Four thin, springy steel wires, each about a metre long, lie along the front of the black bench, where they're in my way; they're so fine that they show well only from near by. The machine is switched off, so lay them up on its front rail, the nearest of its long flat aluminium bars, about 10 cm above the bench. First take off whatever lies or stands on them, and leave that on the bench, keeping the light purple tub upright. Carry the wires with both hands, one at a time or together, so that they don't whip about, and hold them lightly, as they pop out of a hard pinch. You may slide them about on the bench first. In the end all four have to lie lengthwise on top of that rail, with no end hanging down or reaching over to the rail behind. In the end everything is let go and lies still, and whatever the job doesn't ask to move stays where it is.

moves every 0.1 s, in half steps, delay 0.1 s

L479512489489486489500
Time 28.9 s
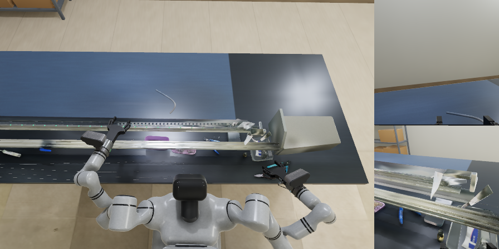C563 R610779333467557576592502538066e598756246 L426749381525528593597501474066e424766274

L457522476479470479500
L435530475475466479500
L427534480475466479500
L427530482475466479500
L437524479475466479500
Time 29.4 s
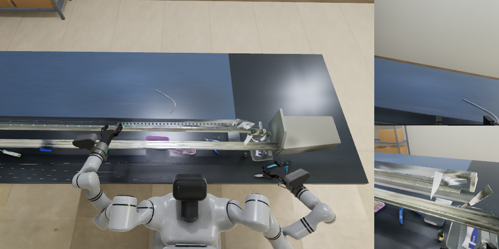C563 R610779333467557576592502538066e598756246 L413756376508543590597478502066e421764275

L445520475475466479500
L451518472475468481500
L460516464477468481500
L466514460477466479500
L476518453475466479500
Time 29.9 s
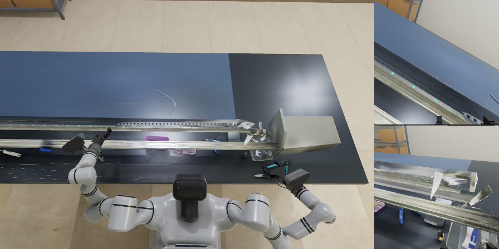C563 R610779333467557576592502538066e598756246 L401762368493562578584461539066e412758280

L481520449475468479500e459460510
L474522453475468479500e456456500
L462524456473468479500
L456522462473468479500
L458520468475468477500
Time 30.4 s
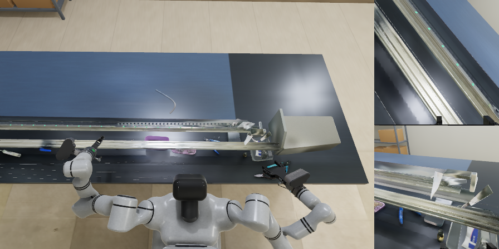C563 R610779333467557576592502538066e598756246 L393769355488582555554459573066e402747284

L456520468477466477500e462450492
L456522466475466477500e461446484
L450520463475468479500
L454518466475466479500
L458520466475466477500
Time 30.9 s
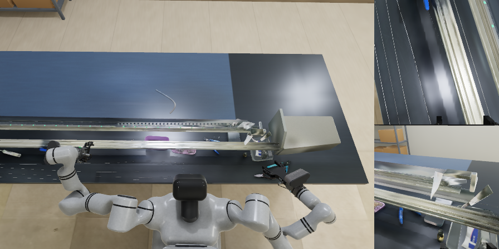C563 R610779333467557576592502538066e598756246 L381775346494595532519470593066e396736285

L458520468475466477500e474442501
L473510483487480487500e480456493
L486494495
hold
hold
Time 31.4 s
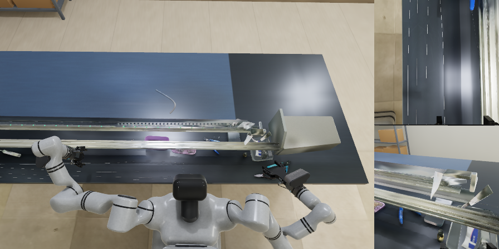C563 R610779333467557576592502538066e598756246 L376778341500598521502479598066e393729287

hold
hold
L498542500488500499484
L500584498478500501484
L504602500476500501490
L504602502476502499500
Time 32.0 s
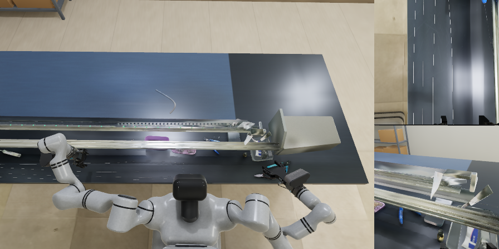C563 R610779333467557576592502538066e598756246 L375789341500599511502489599052e394731289

L504602502476502499500e522510545
L506598504478500499500
L504568506488500499500
L506538508
L502520504
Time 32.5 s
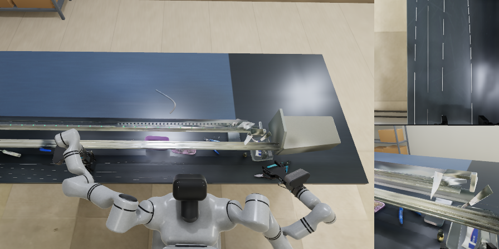C563 R610779333467557576592502538066e598756246 L376811341501600494501506600051e399734299

L502516500
L500510500
L500508500
L500506500
hold
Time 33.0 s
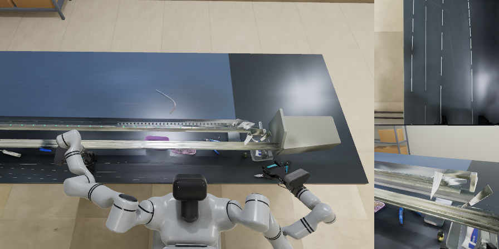C563 R610779333467557576592502538066e598756246 L376813341501600494502506600051e400735299

hold
hold
hold
L502504500
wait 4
L500504500
L500504500
L502504500
L502504500
L500504500
L500504500
L502504500
L502504500
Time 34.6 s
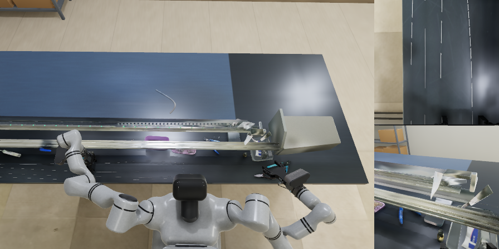C563 R610779333467557576592502538066e598756246 L376814341500600494502506600050e400735299

L500504500
L500504500
L502504500
L502504500
L502504500
L502504498
L500504498
L500504498
L502504498
L502502496
L500500494
L501500480
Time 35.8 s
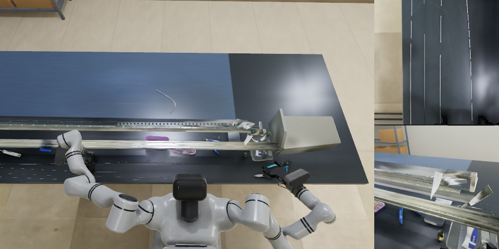C563 R610779333467557576592502538066e598756246 L376814341500600494503506600050e400736297

L502500466
L502502458
L500502458
L500502460
L502502460
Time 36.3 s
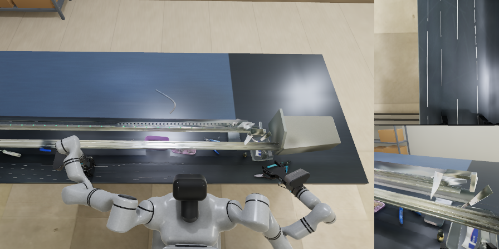C563 R610779333467557576592502538066e598756246 L376814333500600494503506600050e398738291

L502502460
L502502458
L501502474506498500500
L503504488512498499500
L502504494510500499500
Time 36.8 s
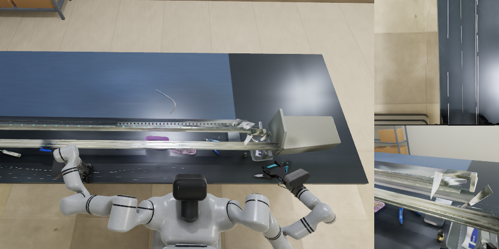C563 R610779333467557576592502538066e598756246 L376814326500600497502503600050e397741282

L500504496
L500502500500500500492
L500502500500498500492
L502502500500500500484
L502504500500500500484
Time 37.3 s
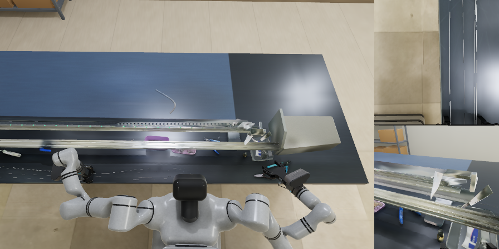C563 R610779333467557576592502538066e598756246 L376814325500600500502500600042e397742279

L502506500500500500484
L500506500500500500484
L500506500500500498484
L502504498500500498486
L502502498500498500493
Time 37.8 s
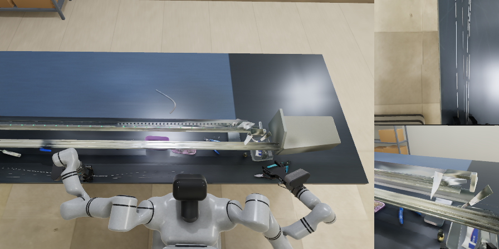C563 R610779333467557576592502538066e598756246 L376815326500600500502500600011e398742278

hold
hold
hold
hold
hold
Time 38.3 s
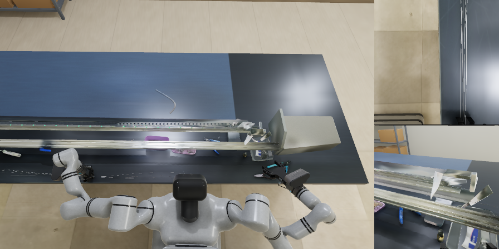C563 R610779333467557576592502538066e598756246 L376815326500600500502500600009e398743278

L500502500
L500506500
L500506500500500500495
L500506500500500500495
L500506498500500500495
L500506498500500500495
L500506498498500500495
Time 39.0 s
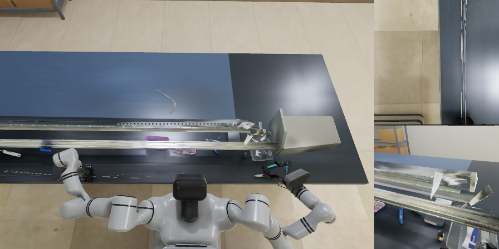C563 R610779333467557576592502538066e598756246 L376815326500600501502499600006e398743278

L500508498498500500509
L500508498
L500508498
L500508498
L500508498
L500508498
L500508498
L500508498
L500508498
L500508498
L500508498
L500508498
L500508498
L500508498
R476498503487492487500 L500500498
R450496503471482473500 L500494498
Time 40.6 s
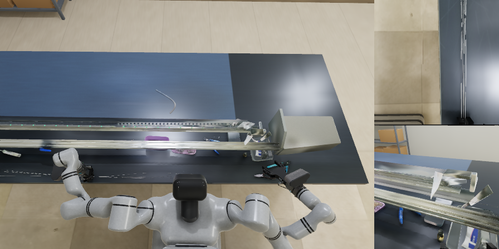C563 R609779333467559574592502539066e600756247 L376815326500600500502500600006e398743279

R442494505468476464500 L518490501
R446496503468476464500 L536488504
R452494508468476464500 L556496507
R455490512468474462500 L568502505
R457486516468474462500 L572504508
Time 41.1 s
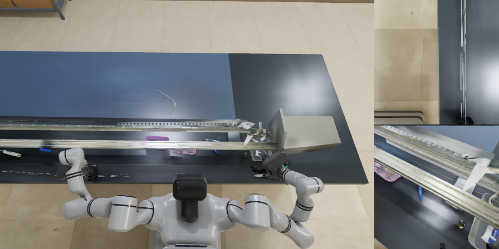C563 R594779334475585547583494556066e614745260 L384813327499600500501500600006e399745279

R457484520470474462500e559380647 L572502508
R447486511472474463500e528374652 L572500510
R438488499472474463500 L574500512
R418488506483468471500 L574502512e510510508
R397484519495464482500e433436635 L574502512e505504510
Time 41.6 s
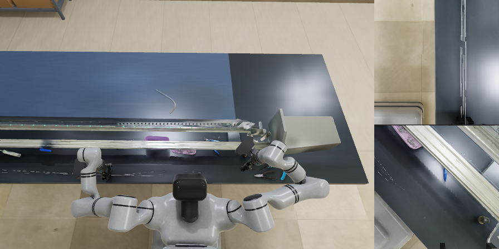C563 R579778334497599516567490574066e621721297 L402814328500600499501501600006e405751281

R377490516501464490500e418448616 L570498512
R369492517506464494500 L572498512
R363496515504462496500 L574500512
R363498513504462496500 L574500512e511502525
R363500511504462496500e373474562 L574498512e507496526
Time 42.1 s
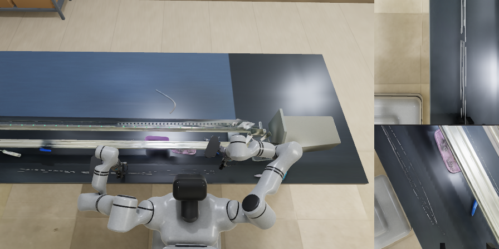C563 R546777338501599517538484591066e594711326 L422814330500600499500501600006e410754286

R363500509504462494500e372472546 L569496514
R365498509504464494500 L567498513
R363500507504464496500 L568500511
R366502505502464496500 L556504509e505492526
R366502505502464494500 L544506506e491484520
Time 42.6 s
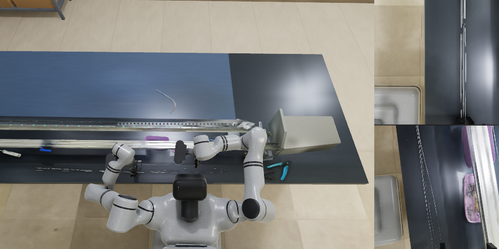C563 R512777341500598520506480598066e565706335 L439815332500600499501501600006e414755293

R420500500502480496500 L516500507
R474500495502494500500 L504498506
hold
hold
hold
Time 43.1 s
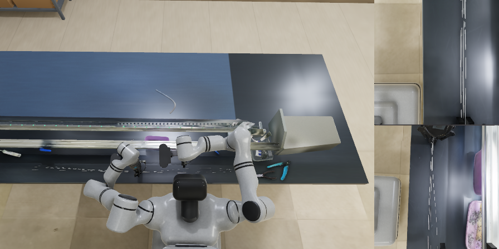C563 R502777341500598521497479598066e553705334 L441815333500600499502501600006e413753295

hold
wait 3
R500520496496500500484 L500496500500500500514
R501538490492500500484 L500492500500500500514
R499548484488500499489 L494468500500500500540
R497548484488500499500 L486448501500500500533e465454520
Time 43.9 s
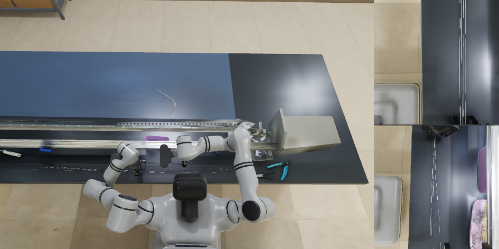C563 R503783340500599516497484599051e553709334 L441812333500600500502500600030e410751295

R497548486490500501500 L442464505502500500520e438440491
R497546484490500501500 L398484507
R497546484488500501500 L378496500
R497548484488500501500 L382500498
R497548486488500499500 L382500498
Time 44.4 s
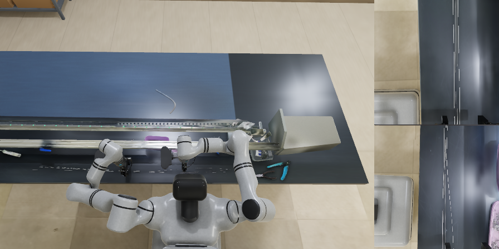C563 R503795337500600507498493600051e554716334 L419807334501600501504499600049e399740289

R497548484488500499500 L382500500e468460464
R497548486490500501500 L384500500
R497548486492500502500 L384498500
R496548492 L388510500
R496548494 L392522501
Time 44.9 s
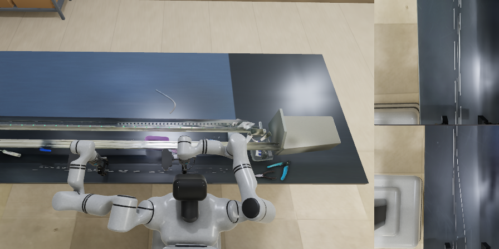C563 R503806335500600501499499600051e555723332 L393808335501600500503500600049e393733283

R496540496 L438526499
R496530494 L482524501
R496520496 L504522502
R496514498 L502516498
R496510498 L500510500
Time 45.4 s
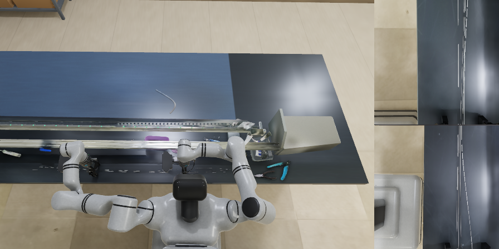C563 R503814334500600500499500600051e555727331 L382813335500600501502499600049e393733283

R498508498 L500510498
R498504498 L500508498
R498504498 L500504498
R498504498 L500504498
R498504498 L500504498
R498504498 L500504498
R498504498 L500504498
R498504498 L500504498
R498504498 L500504498
R498504498 L500504498
R498504498 L500504498
R498504498 L500504498
R498504498 L500504498
R498504498 L500504498
R498500498 L500500498
R498498498 L500498498
hold
R498500498
R498502498500500500492 L500500498498500500492
R498502498500500500492 L500500498498500500492
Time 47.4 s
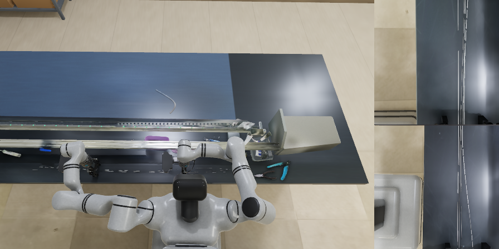C563 R502814334500600500498500600048e555728331 L382814335501600500502500600048e393733283

R498502498500500500484 L500502498500500500484
R498502500500500500484 L500504496500500500484
R498504502500500500484 L500504498500500500484
R500504500500500500484 L500504502500500500484
R500504500500500500484 L500506500500500500484
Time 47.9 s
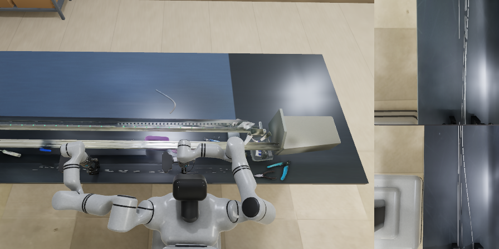C563 R502815334500600500499500600025e554728331 L382814335500600500502500600024e393733283

R500504500500500500486 L502506500500500500488
R500504498500500500492 L502504500500500500494
R500504498e500490504 L500504500
Re500490504
hold
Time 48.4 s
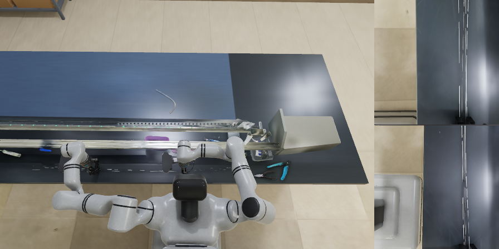C563 R502815334500600500498500600008e554727331 L382815335500600500502500600009e393733283

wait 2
L500496500
L500490500
L500486500500500500540
L500484502500500500540
L500490502500500500530
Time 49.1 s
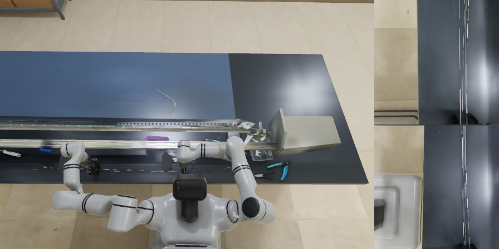C563 R502815334500600500498500600008e554727331 L382813334500600500502500600039e393733283

L500496504500500500511
L500500504
L500504502
hold
hold
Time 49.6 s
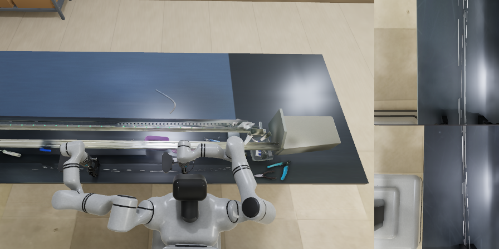C563 R502815334500600500498500600008e554727331 L382813335500600500502500600050e393733283

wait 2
L500502500
hold
L500502500500500500492
L500502502500500500492
L500502500500500500484
L502502502502500500484
L502504502502500500484
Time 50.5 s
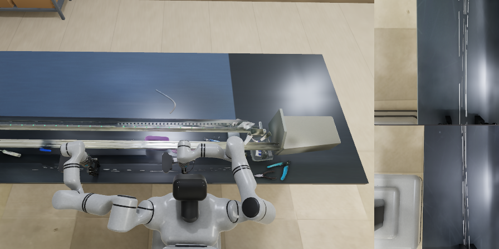C563 R502815334500600500498500600008e554727331 L382814335500600500502500600036e393733283

L500506498500500500484
L498506500500500500484
L498504500500500500488
L500504500500500500494
hold
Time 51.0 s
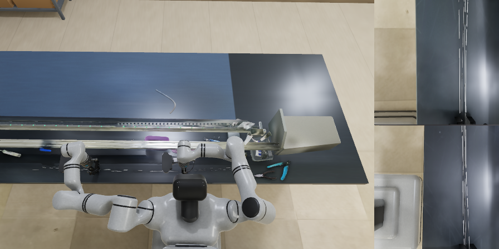C563 R502815334500600500498500600008e554727331 L382815335500600500502500600010e394733283

hold
hold
hold
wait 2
R500504500 L500502500
R500504500500500500495 L500504500500500500495
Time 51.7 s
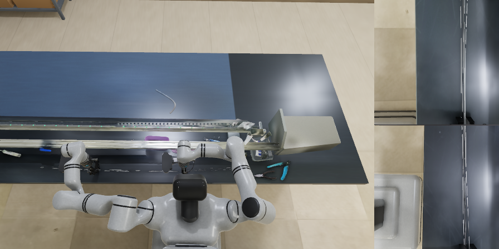C563 R502815334500600500498500600008e554727331 L382815335500600500502500600008e394734283

R500504498500500500495 L500504500500500500495
R500504500500500500495 L500502498500500500495
R500504500500500500495 L500504498
R500506500 L500504496
R500506500500500500509 L500506498498500500509
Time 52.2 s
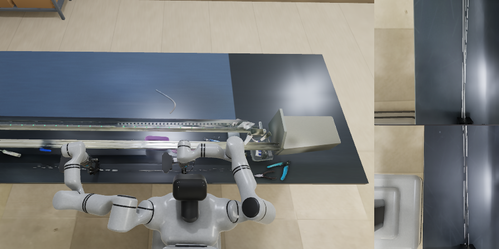C563 R502816334500600500499500600004e554727331 L382815335500600501502499600005e394734283

R500506500 L500504498
R500502500 L500504498
L500504498
L500504498
L500504498
L500504498
L500504498
L500504498
L500504498
L500504498
L500504498
L500504498
L500504498
R500494500 L500498498
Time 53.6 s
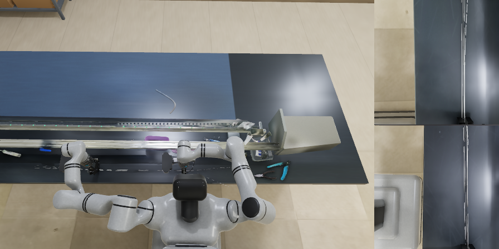C563 R502816334500600500499500600003e554727331 L382815335500600500503500600005e394733284

R500486500 L500490498
R500468506 L500470504
R499454512 L499454510
R501442522 L499438522
R501434526 L501430524
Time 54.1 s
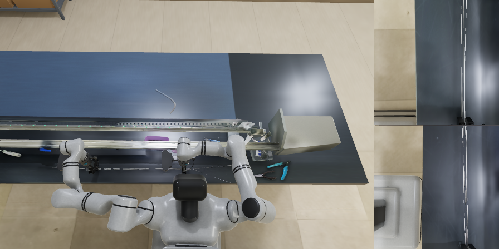C563 R502809335500600500499500600004e554723332 L382810336500600499502501600005e393731285

R501430528 L499426528
R501430528 L501426526
R501458518 L501452518
R500486506 L500482508
hold
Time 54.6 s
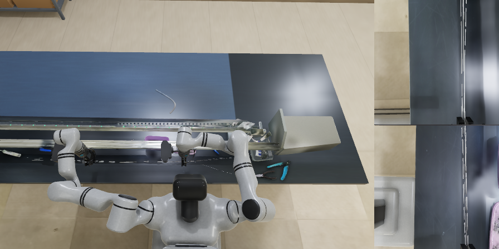C563 R502795341500600500499500600004e554715334 L382796341500600500502500600005e392724290

hold
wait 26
R500520498 L500524496
R500538496 L500550492
R500548494 L501566488
R500548494 L501564490
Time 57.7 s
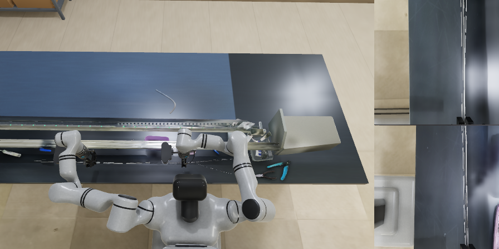C563 R502800340500600500498500600004e554717333 L382801341500600500502500600006e392726289

R500548494 L500540494
R500548494 L500518496
R498540494 L500508498
R498532496 L500508498
R498522498 L500508498
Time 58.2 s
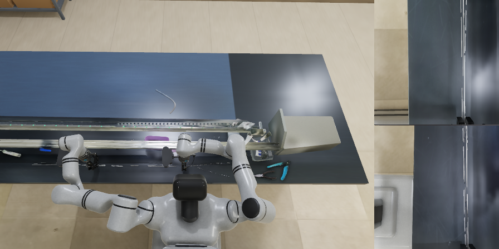C563 R502811339500600500499500600004e554724332 L382808339500600500502500600006e393730288

R500516498 L500508498
R500512498 L500508498
R500510500 L500506498
R500510500 L498506498
R500512500 L498508498
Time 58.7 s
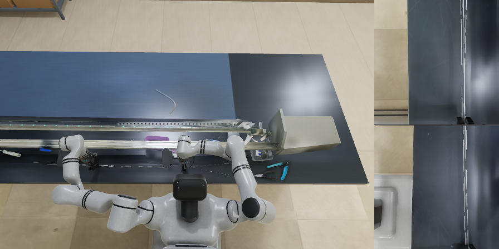C563 R502814339500600500499500600004e554725332 L382809339500600500502500600006e393730288

R500508500500500500514 L500506498
R500504500500500500506 L500504498
L498504500
L498504500
hold
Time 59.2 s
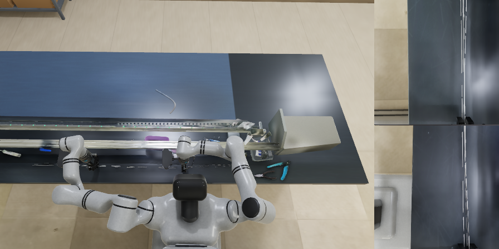C563 R502815339500600500499500600011e554726331 L382810339501600500502500600006e393730288

hold
hold
L500490500
L500480500
L500474500
L500472500
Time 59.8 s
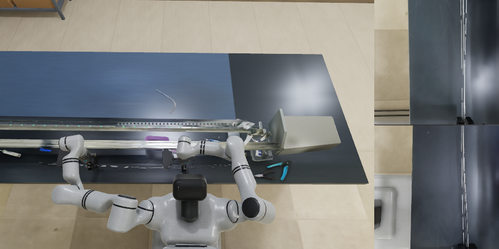C563 R502815339500600500499500600010e554726331 L382808339500600500503500600006e393730288

L500482500
L498492502
hold
hold
hold
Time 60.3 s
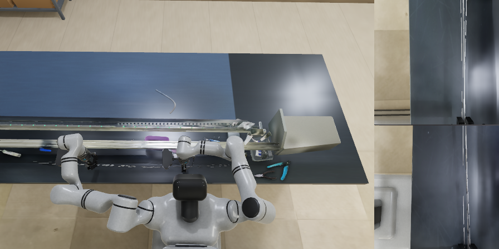C563 R502815339500600500499500600010e554726331 L382805339500600500502500600006e393728288

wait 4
R500500500500500500495
R500500502500500500495
R500502500500500500495
hold
hold
R500502500
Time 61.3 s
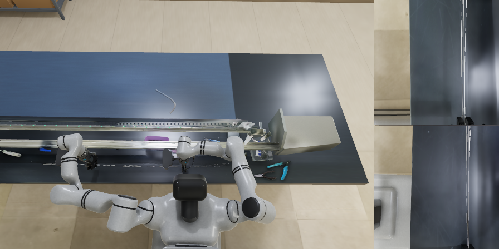C563 R502816339500600500498500600001e554726331 L382805339500600500502500600006e393728288

hold
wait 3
R500494500 L500492502
R500486500 L500482504
R500466504 L500476506
R502452506 L500476506
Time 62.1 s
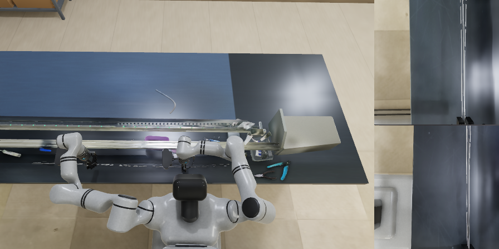C563 R502814339500600500498500600001e554725332 L382803340500600500503500600006e392727289

R501440510 L500476504
R501436510 L502476504
R499432510 L502476506
R499434510 L502476506
R500460508 L500486504
